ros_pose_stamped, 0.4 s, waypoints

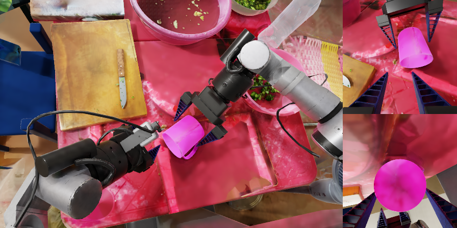R 274 -1 58, -45 51 -74, -85 -48 19, 102. L 261 110 87, 34 -71 -62, -90 -43 0, 52. Camera 166 188 705, 24 -22 -95, -15 -97 18
right_pose: {position: {x: 0.2735, y: -0.0014, z: 0.0580}, orientation: {x: -0.786, y: 0.500, z: 0.350, w: 0.099}}
right_gripper: {position: 0.1022}
left_pose: {position: {x: 0.2610, y: 0.1100, z: 0.0866}, orientation: {x: 0.762, y: -0.479, z: 0.369, w: 0.233}}
left_gripper: {position: 0.0519}

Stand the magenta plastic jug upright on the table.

right_pose: {position: {x: 0.2920, y: -0.0285, z: 0.1395}, orientation: {x: -0.829, y: 0.457, z: 0.303, w: 0.106}}
right_gripper: {position: 0.1032}
left_pose: {position: {x: 0.2608, y: 0.1100, z: 0.0869}, orientation: {x: 0.762, y: -0.479, z: 0.368, w: 0.234}}
left_gripper: {position: 0.0508}
